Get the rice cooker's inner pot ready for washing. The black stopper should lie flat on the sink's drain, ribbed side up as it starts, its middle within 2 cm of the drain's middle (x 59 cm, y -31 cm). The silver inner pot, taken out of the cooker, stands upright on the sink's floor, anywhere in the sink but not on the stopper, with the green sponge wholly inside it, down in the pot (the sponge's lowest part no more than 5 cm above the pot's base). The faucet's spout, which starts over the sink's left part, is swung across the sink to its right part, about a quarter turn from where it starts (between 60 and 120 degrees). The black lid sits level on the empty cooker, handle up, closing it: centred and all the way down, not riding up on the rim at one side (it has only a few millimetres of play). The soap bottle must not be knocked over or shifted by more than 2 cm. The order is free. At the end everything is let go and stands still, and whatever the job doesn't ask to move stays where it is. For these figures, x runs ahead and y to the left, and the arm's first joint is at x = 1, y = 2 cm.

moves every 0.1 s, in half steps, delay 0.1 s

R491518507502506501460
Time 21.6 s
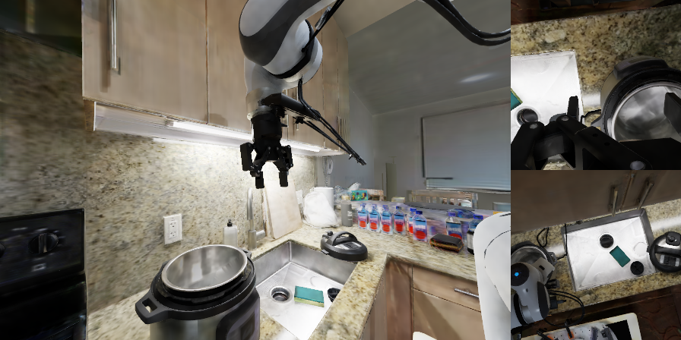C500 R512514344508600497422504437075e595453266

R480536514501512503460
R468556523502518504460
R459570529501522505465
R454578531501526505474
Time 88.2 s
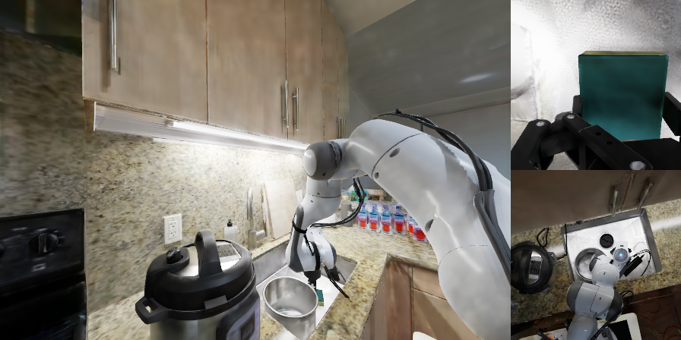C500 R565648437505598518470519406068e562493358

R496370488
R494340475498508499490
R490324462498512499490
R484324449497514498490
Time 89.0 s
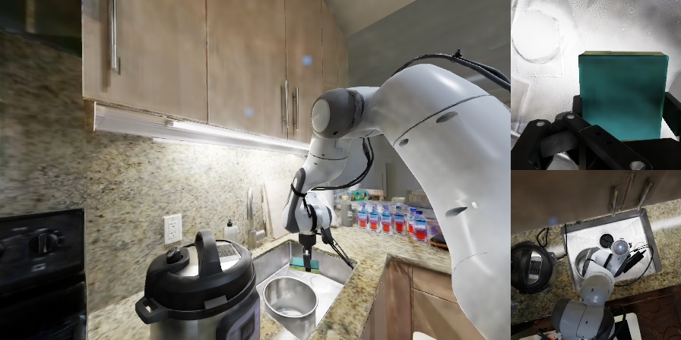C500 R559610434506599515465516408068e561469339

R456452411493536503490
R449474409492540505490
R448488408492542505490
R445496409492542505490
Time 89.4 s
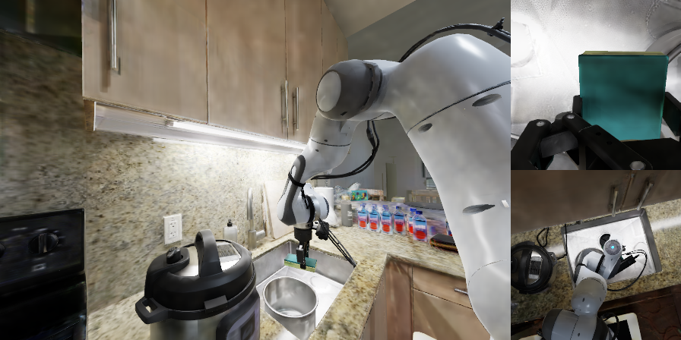C500 R552604423506599510451511414068e561463330

R446500412492540505490
R446500412493540508490
R447498417495540509490
R460496434498532508490
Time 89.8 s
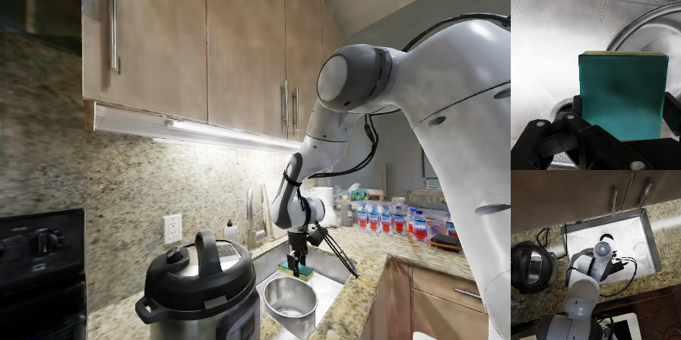C500 R544605412506600504437507423068e559460326

R462494442498528508490
R465494449498526508490
R467494454499524509490
R469496458500522507490
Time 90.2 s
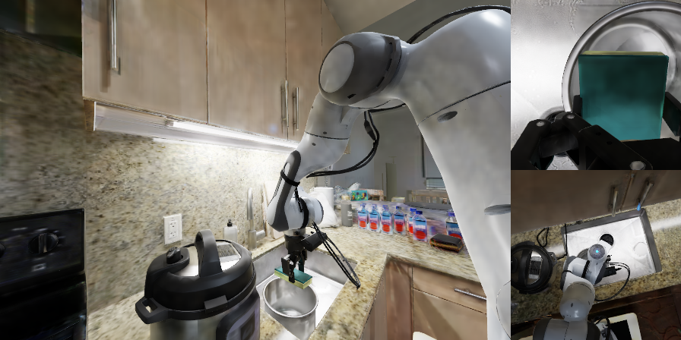C500 R539606404504600501428504430068e558459323

R472494465500520507490
R476494470501518505490
R479494473501516505490
R479494476501516505490
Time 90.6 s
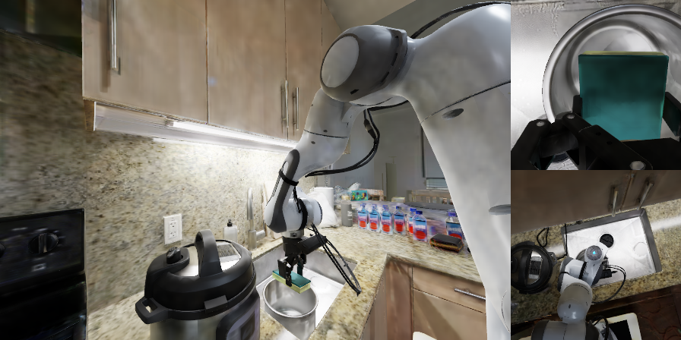C500 R536606400503600500424502435068e558458322

R479496476501514505490
R478496475503514507490
R482494480503512507490
R486494485503512507490
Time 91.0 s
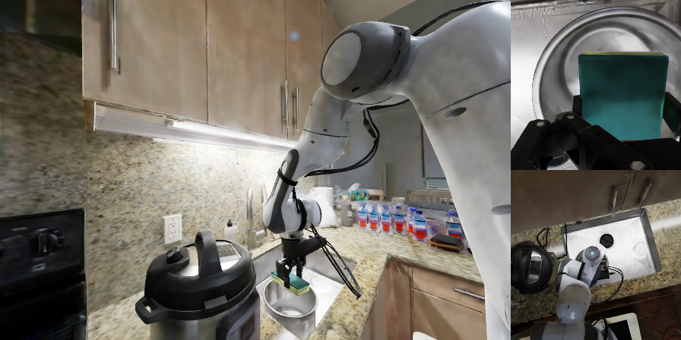C500 R534607398503600498422501437068e558458321

R490492489504510505490
R491494492504508505490
R492494493504508505490
R492494493504508505490
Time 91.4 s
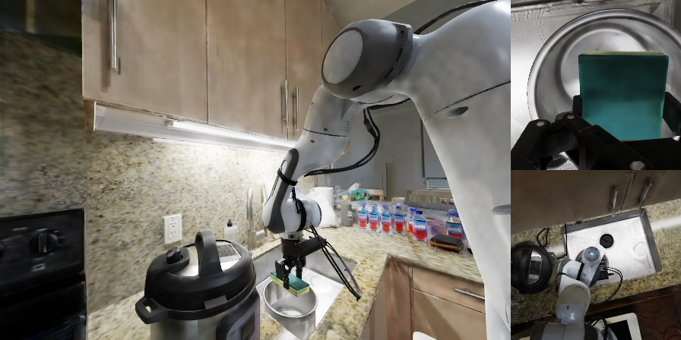C500 R534606397502600498421500439068e558458320

R493494496505506503490
R495496497503504502490
hold
hold
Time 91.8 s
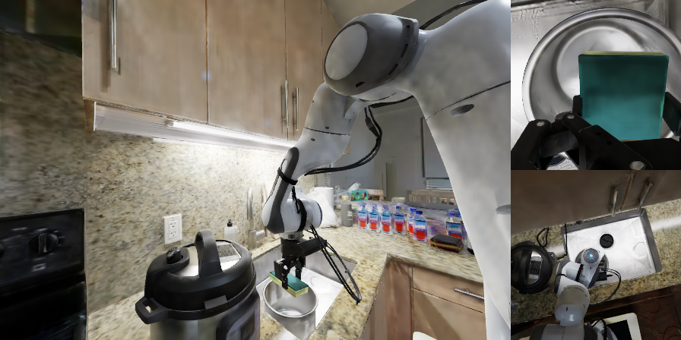C500 R532606396500600500419500441068e558457319

R505500503
R505500503
hold
hold
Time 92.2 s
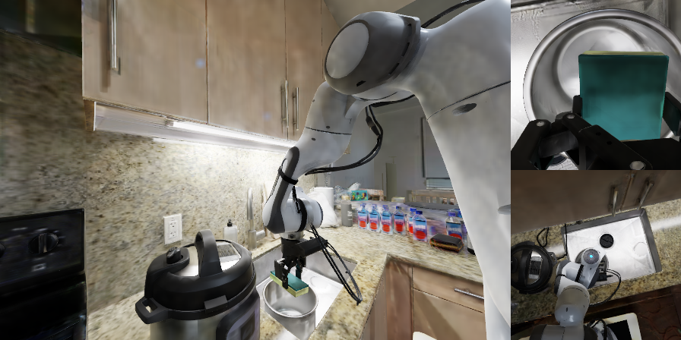C500 R533606396500600500419500441068e558457319

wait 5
R499522506
R497542512
R495566516
R493588519
R491600523
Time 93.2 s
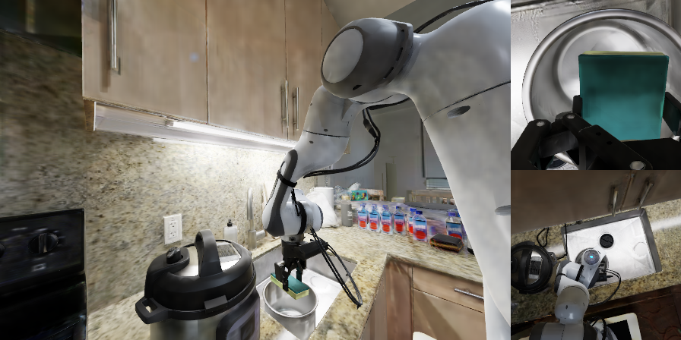C500 R533609396500600500419500442068e557459321

R489604526
R491606527
R489606526
R491604523
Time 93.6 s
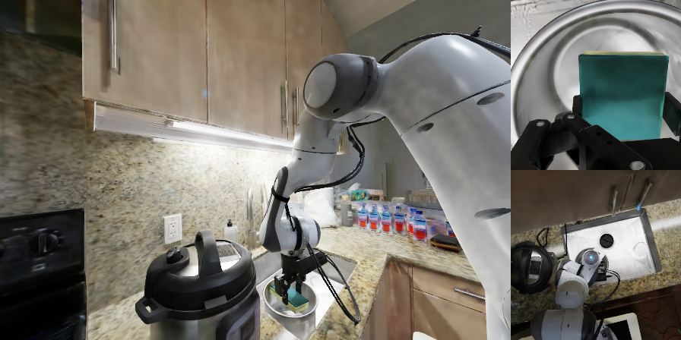C500 R532621397501600500419501442068e551465330

R491600518
R491582515
R489572514
R489562514
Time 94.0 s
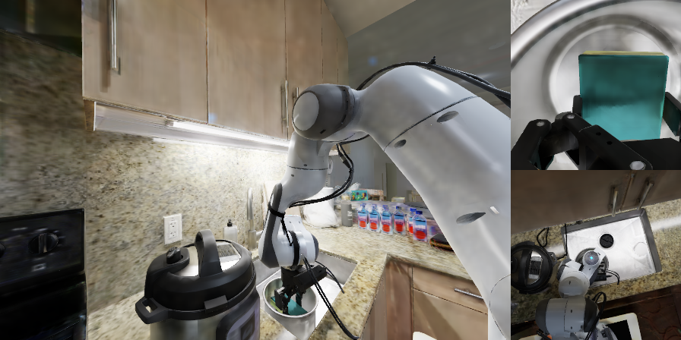C500 R533633398502600500419501442068e548473338

R488554512
R491542511
R491538511
R490534508
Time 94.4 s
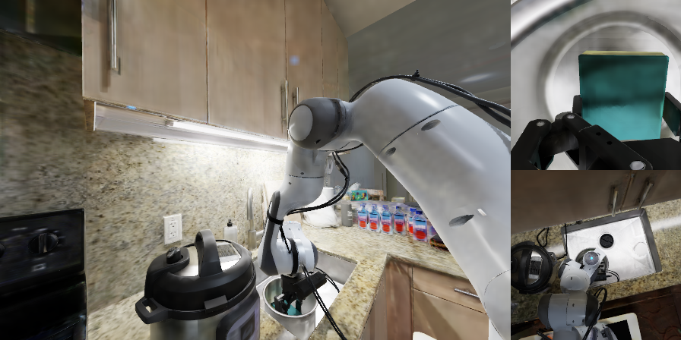C500 R533638399502600500419501441068e547477341

R490530508
R492530502
R494528499
R496530495
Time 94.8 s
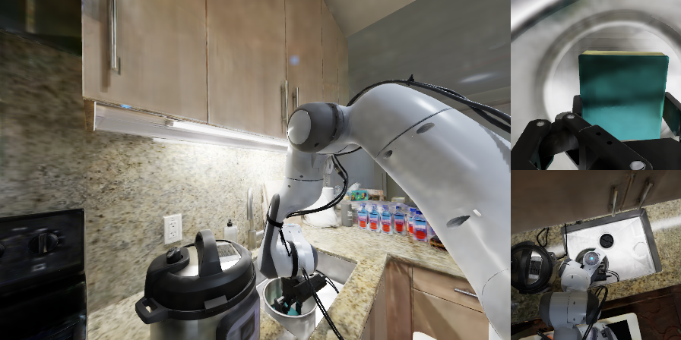C500 R532641399502600500419501441067e546479343

R496528495
R496524495
R497520498
R496516500
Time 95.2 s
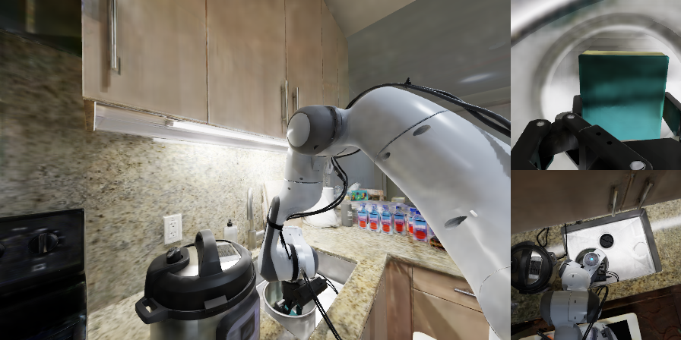C500 R533642398502600500419501441067e546480344

R495514501
R493514500
R493514500
R495514501
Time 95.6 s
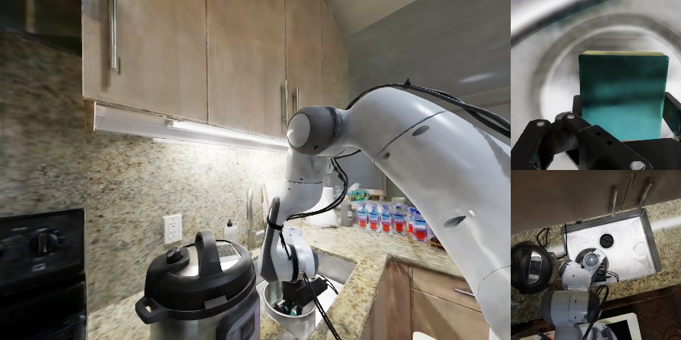C500 R533643398501600500419501441068e547480344

R496510502
R498506503
R498502503
hold
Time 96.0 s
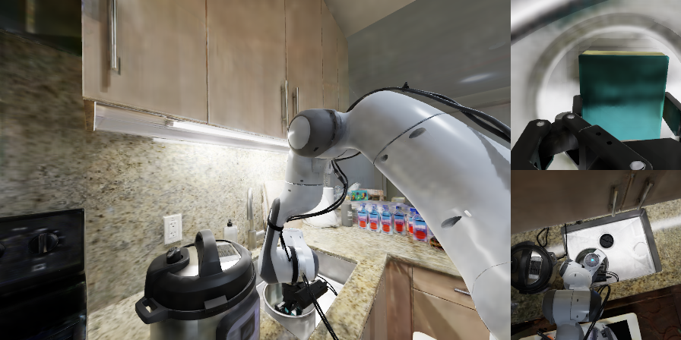C500 R532644398500600500419500441068e547481345

hold
hold
hold
R501500498500500500514
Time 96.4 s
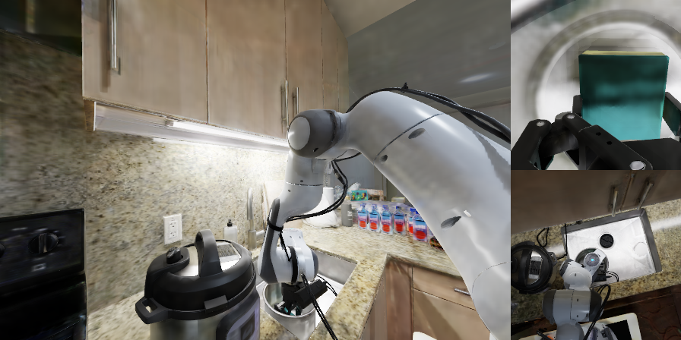C500 R532644398500600500419500441068e547482346

R501500498500500500507
R501500498500500500507
hold
hold
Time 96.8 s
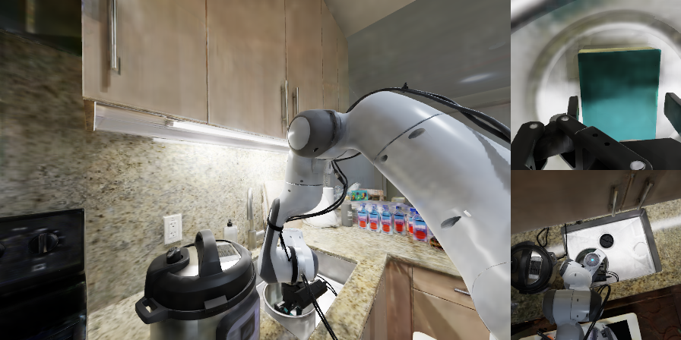C500 R532644398500600500419500441075e547482346

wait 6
R501478498
R501456498
R501426498
R502402497
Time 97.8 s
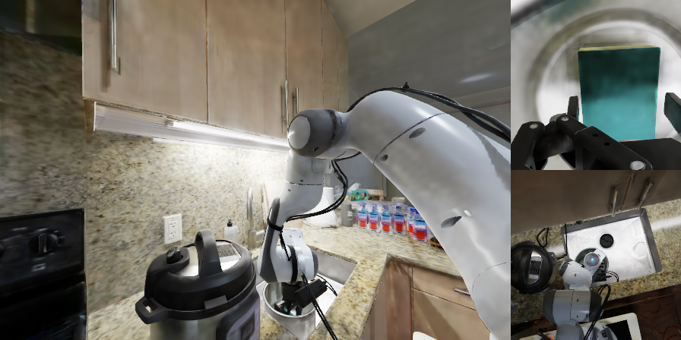C500 R532643399499600501419500441075e547480345

R503386490
R505378484
R504366481
R503356479495502497500
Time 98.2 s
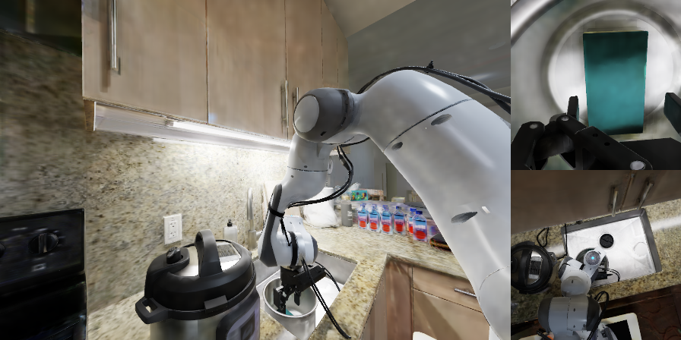C500 R531631401498600502420500440075e550472338

R494346487502504501500
R482338494509506505500
R465342505518508513500
R452348513524510519500
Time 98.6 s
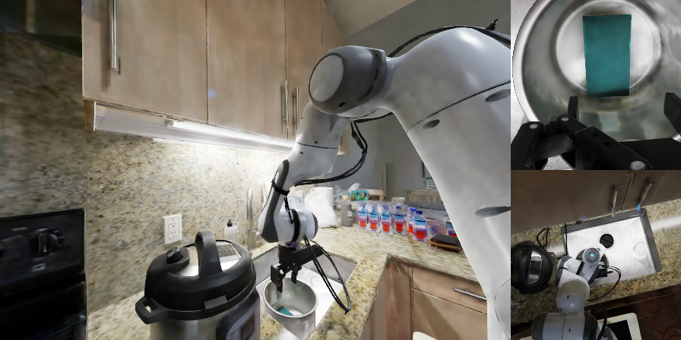C500 R528611404496600507419500441075e555462326

R443356522529510522500
R436362529532512524500
R429368532536512526500
R427372533536514526500
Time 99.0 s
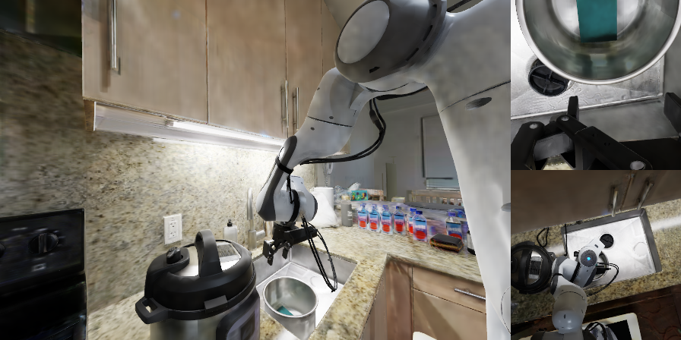C500 R520590411485596523418501443075e561455314

R426374535536512526500
R426374538536512526500
R433386534532510524500
R438398533530508520500
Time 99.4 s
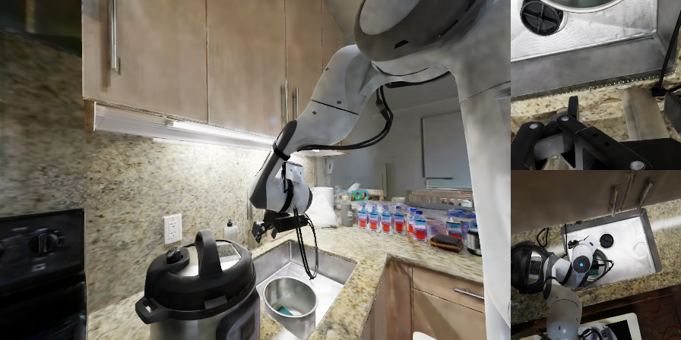C500 R509572418475587543414501448075e563452308

R444414539523504516500
R445426546516502512500
R451442550509502508500
R457458549504500505500
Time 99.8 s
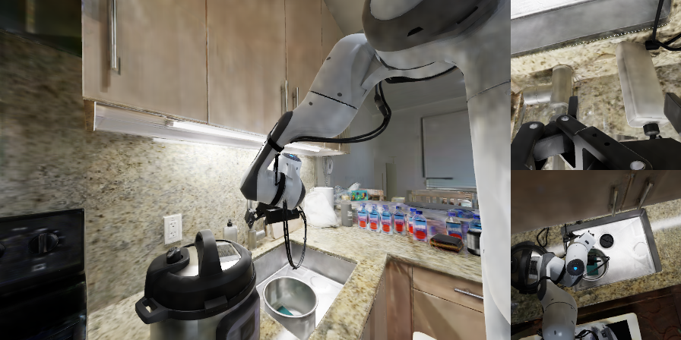C500 R502559424470579554413501451075e563452306

R462474545
R467486539
R473494530
R476496525
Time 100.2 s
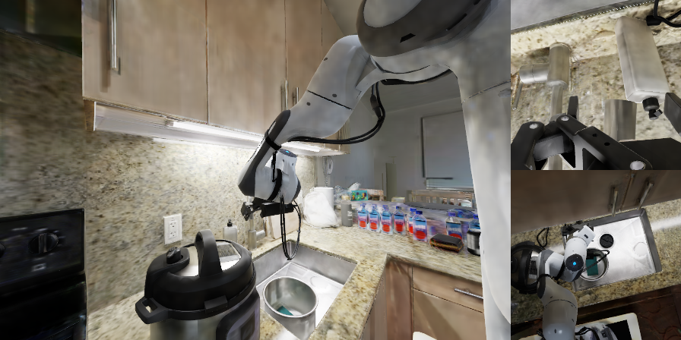C500 R498554429469576557413501451075e562452307

R476496521
R476496521
R477494519
R477496519
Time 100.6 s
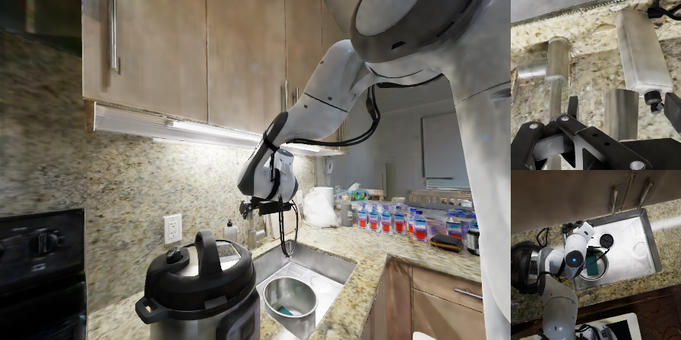C500 R496553432469576557413501451075e561453309

R481496516
R484500511
R486502508
R488502504
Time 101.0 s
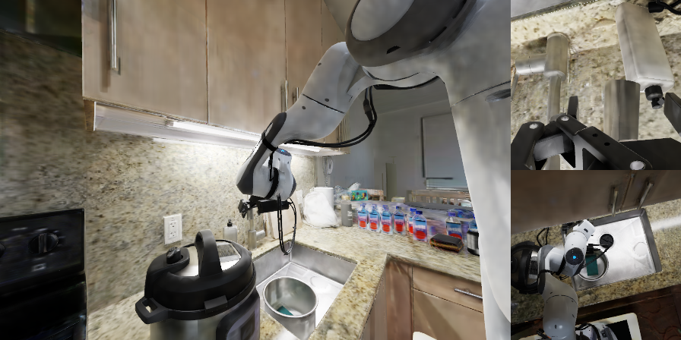C500 R495552434469576557413501451075e560453310

R489502503
R489502503
R490500501
R493500503
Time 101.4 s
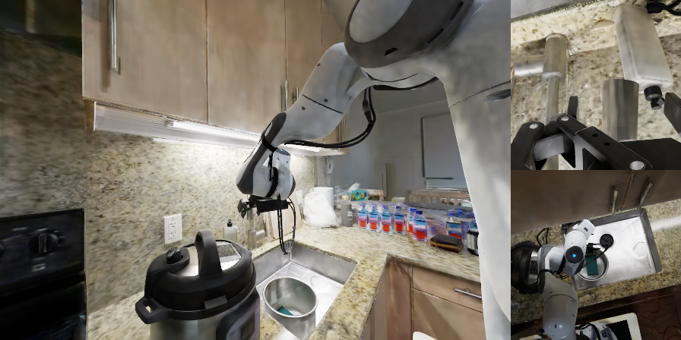C500 R494552434469577555413500451075e560453311

hold
hold
hold
hold
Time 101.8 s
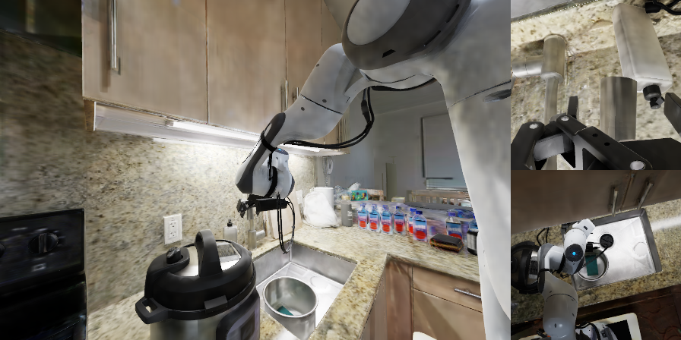C500 R493553435469578554413500451075e560454311

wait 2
R511500502
R522500506
R533500511
R541500513503498499500
R547498512503492499500
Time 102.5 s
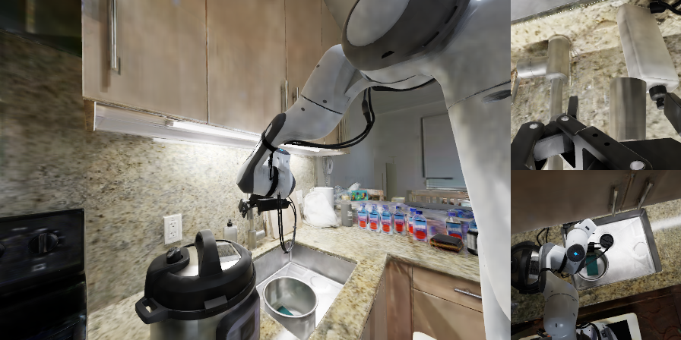C500 R496553436470578555412500452075e560454311

R548498510502488501500
R561494511503482502500
R578492514503478502500
R588488520505474503500
